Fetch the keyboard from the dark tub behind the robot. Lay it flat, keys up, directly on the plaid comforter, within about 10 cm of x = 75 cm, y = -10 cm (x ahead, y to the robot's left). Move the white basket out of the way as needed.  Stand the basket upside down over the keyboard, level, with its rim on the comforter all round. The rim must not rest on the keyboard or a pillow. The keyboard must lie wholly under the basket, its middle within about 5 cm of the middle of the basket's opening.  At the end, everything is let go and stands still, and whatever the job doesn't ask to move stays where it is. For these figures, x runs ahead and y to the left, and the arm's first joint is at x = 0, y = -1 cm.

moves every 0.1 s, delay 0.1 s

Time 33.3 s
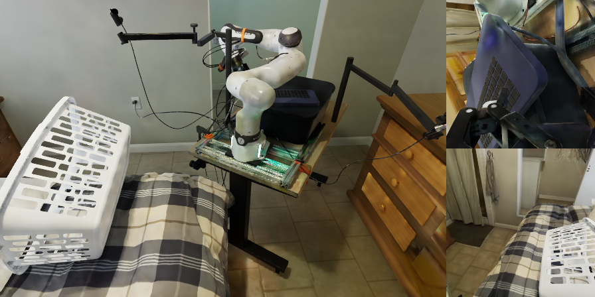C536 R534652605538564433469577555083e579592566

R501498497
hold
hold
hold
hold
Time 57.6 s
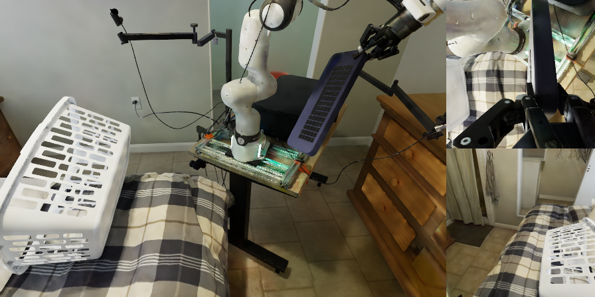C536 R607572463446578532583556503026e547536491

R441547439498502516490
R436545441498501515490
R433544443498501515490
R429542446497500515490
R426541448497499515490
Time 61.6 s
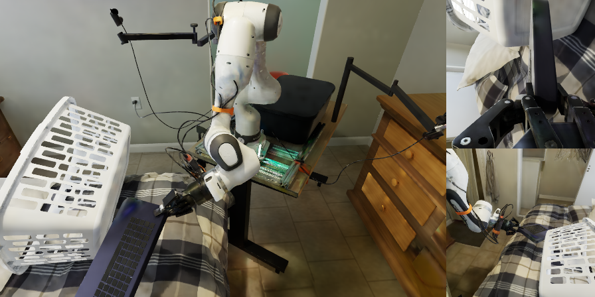C536 R447663382413536467525591532026e517542470

R500496502
R499498501
hold
hold
R499502500
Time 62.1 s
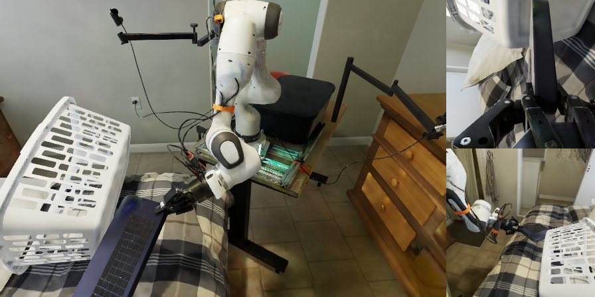C536 R447661383412535467524592532026e517541471

R499502500
R499502500
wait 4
R498505500
R496509500
R492518500500499499490
R488526500
R483536501500498498490
R480543501500498497490
R481548501499499495490
R484551501499499493490
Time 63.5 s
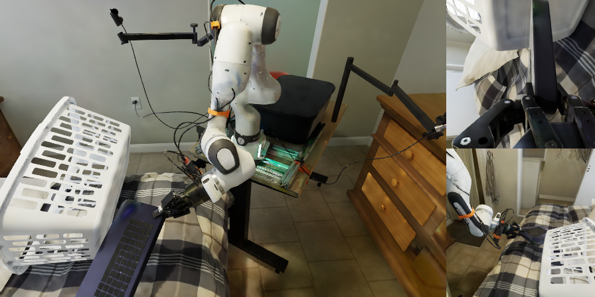C536 R444669385413535465524592532026e515544466

R491553503499500490490
R496554505499501488490
R499555508499502486490
R502561511500502484490
R504570514502502482490
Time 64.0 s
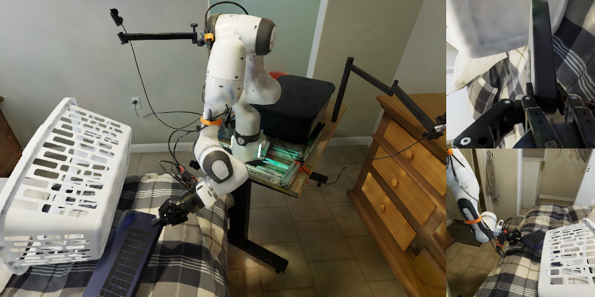C536 R441681387415539463530592526026e511549459

R505577515503502480490
R504567512505501483490
R506568511506500483490
R507568511507500484490
R508566511508500484490
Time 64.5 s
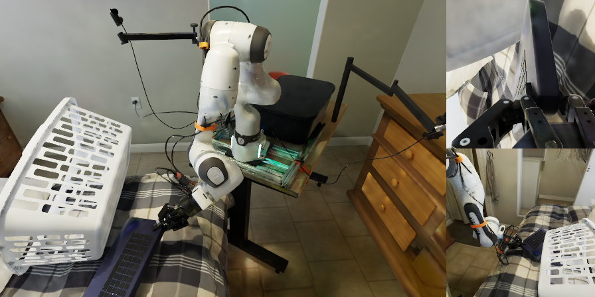C536 R440692390419545462540589520028e507554455

R509566512508500485490
R510564511509499486490
R510561511509499486490
R511558511509499487490
R511555511509499488490
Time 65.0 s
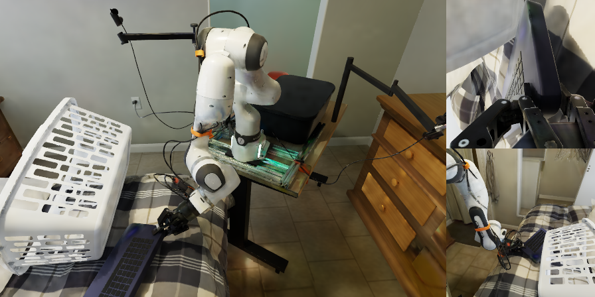C536 R439700391421548462545588518031e505558452

R511554511509499488490
R512553511509499488490
R512551511509498489490
R511549511510498489490
R511548511510498490490
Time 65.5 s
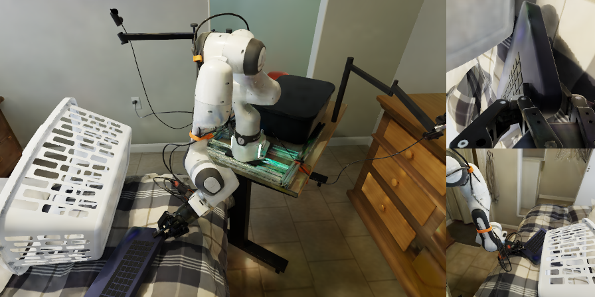C536 R439704391422549462546587518033e503560450

R512546511510499490522
R512544510509499490521
R512542511509499490521
R511538511509499491515
R510533513508499492507
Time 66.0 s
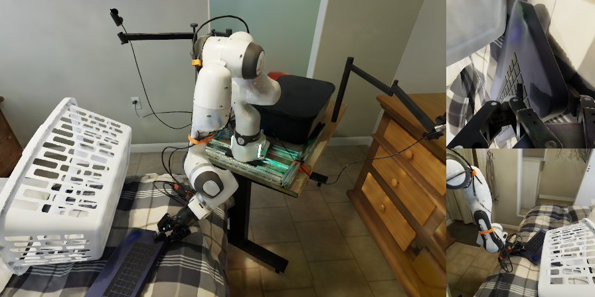C536 R439708390423552462548586520051e502563448

R510529513508499492500
R508523512506500493500
R506516508504500495500
R504508504502500498500
R502502500
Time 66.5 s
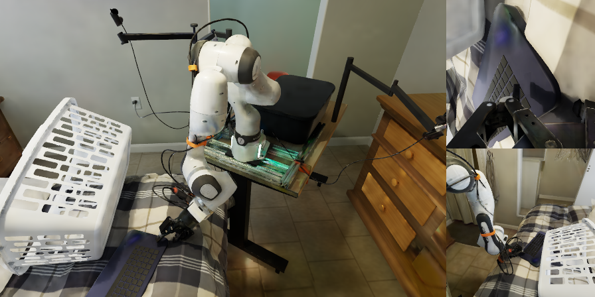C536 R441715394427559466553581525055e500565447

R502498499
R501497499
R500497499
R500497500
R500497500
R500497500
R500497500
R500497500
R500497500
R500497500
R499497500
R499497500
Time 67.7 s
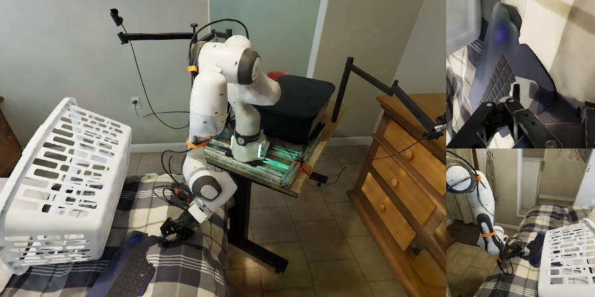C536 R442716394427559466554580526055e500566446

R499497501
R498497501
R498497501
R500497502
R502497503
R507497505
R512497508
R518497511
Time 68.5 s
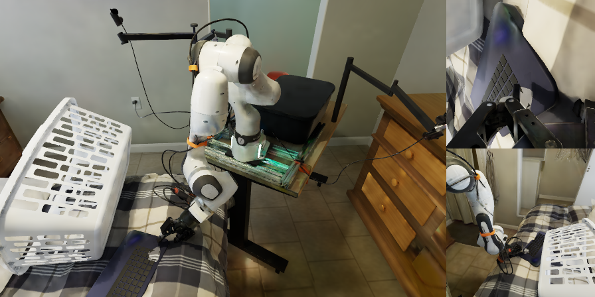C536 R443715393427559465553581525055e501565447

R523497514
R527494517
R529493520
R530484520501501497500
R529475520501501497500
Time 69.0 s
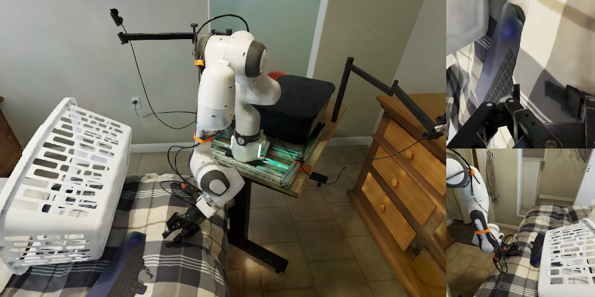C536 R448710395426557465552582525055e505560449

R520462514502503499500
R512453509504505500500
R497445498505509502500
R485442489506512502500
R473441481508514501500
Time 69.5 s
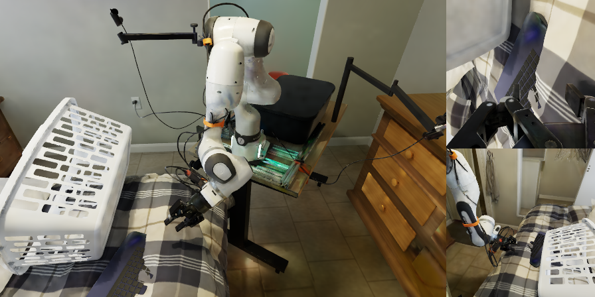C536 R450692396421554471550584521055e510550459

R464442474509516500500
R458442471509516497500
R455443470508515496500
R452443473508514493500
R450442477508514492500
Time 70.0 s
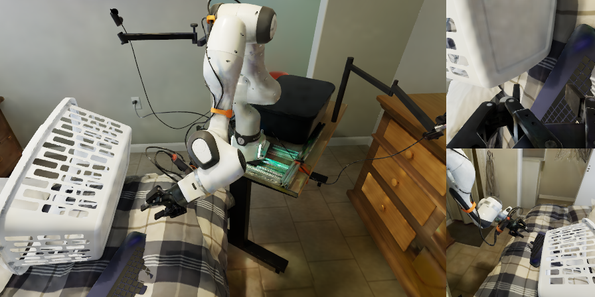C536 R436664387417555494554583515055e512543469

R447442482508513489506
R445442485507512487506
R442445492506510485507
R439447496506509483500
R435451503505507482500
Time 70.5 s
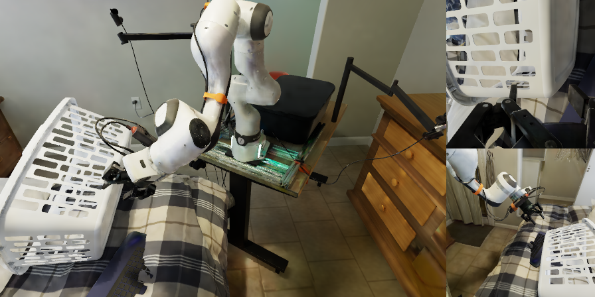C536 R417636384426566513567573509062e510541473

R432454507504505481500
R429459513502503480500
R426464516500501480500
R425468520498499480506
R424470523497498481506
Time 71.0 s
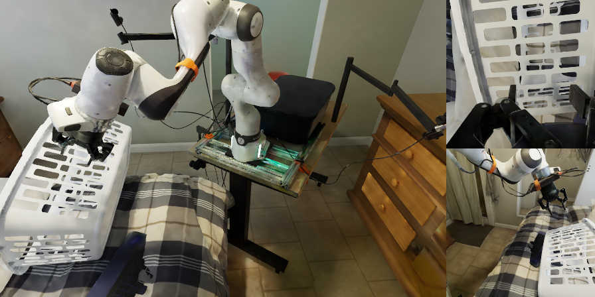C536 R395612393446582518584555504063e503542476

R425471527495495482506
R426471529493493483500
R431476529492492485500
R437480527492491487500
R449490518493493490500
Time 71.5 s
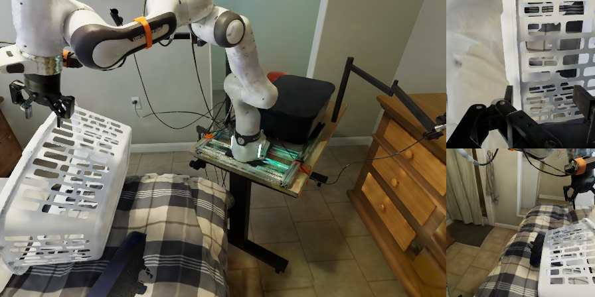C536 R373594409464593507593536505070e491546477

R458498509494494493500
R470508499497496496500
R478514493499497497500
R483518491
R485518492
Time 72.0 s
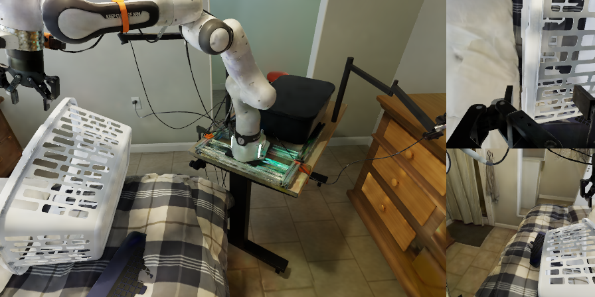C536 R364587415470595500595530508070e483551477

R485518494
R485517496
R486516497
R489512498
R493507498
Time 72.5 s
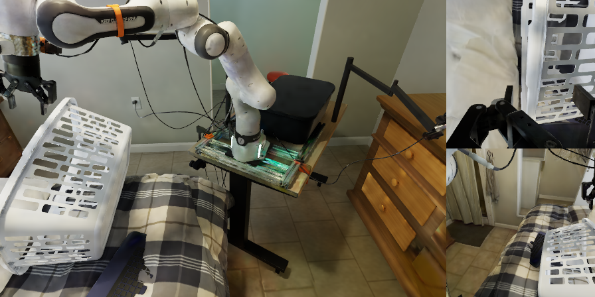C536 R362591414471596500595528509070e480554476

R498502498
R502498498
R503497499
R503497500
R503499501
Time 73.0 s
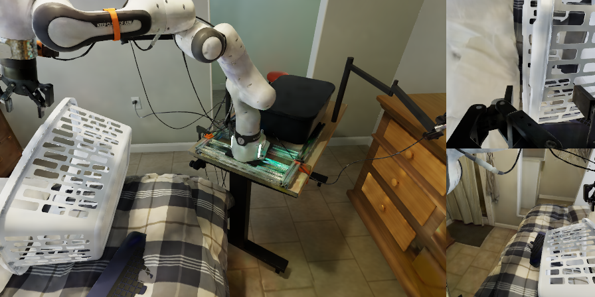C536 R360592413472596499595528509070e478557475

R502500502
R502501502
R502501502
R502501502
R502501502
R501506502
R501510503
R498521506500501501500
R495530507
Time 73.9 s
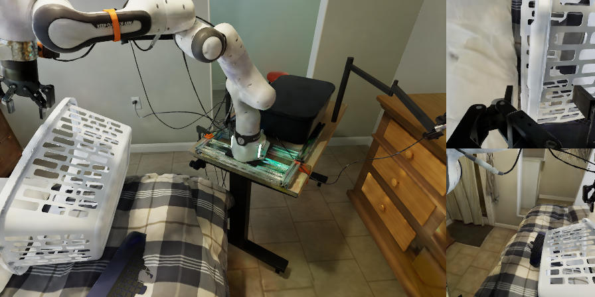C536 R360594413473596500596527509070e478556475

R492540510
R490546512500501503500
R490545512500502503500
R491542510500501503500
R492534508
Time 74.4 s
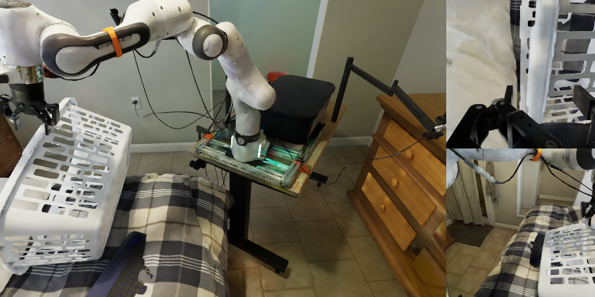C536 R357610415472596500596528509070e479555477

R491527506
R492519504
R491515503500501503500
R491510502500501503500
R491507501500501503500
